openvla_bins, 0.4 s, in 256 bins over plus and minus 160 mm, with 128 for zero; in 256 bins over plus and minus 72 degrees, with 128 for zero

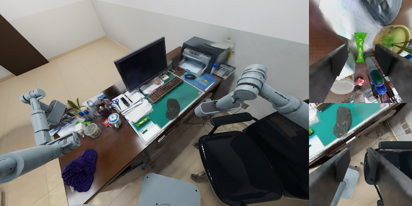R 275 58 584, 7 28 96, 98 -17 -2, 36. L -681 130 849, 11 50 86, -1 -87 50, 57. Base. Head 14 54. Camera 777, -12 -59 -80

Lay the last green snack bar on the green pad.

128 128 128 128 128 128 104 130 137 139 128 128 128 165 128 128 128 128 128
